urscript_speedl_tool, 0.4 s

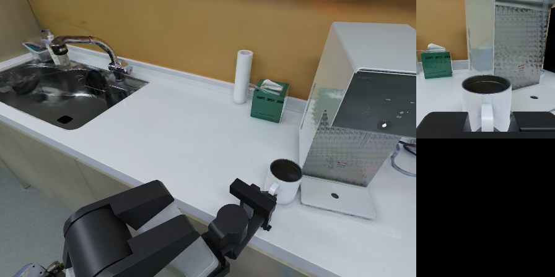R 163 502 361, 66 -7 75, 75 0 -66, 11. Camera 544, 0 65 76, 100 0 0

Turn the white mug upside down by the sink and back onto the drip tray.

speedl(in_tool([0.054, -0.079, -0.016, 0.25, -0.01, 0.03]), a=5)
rq_move(255)
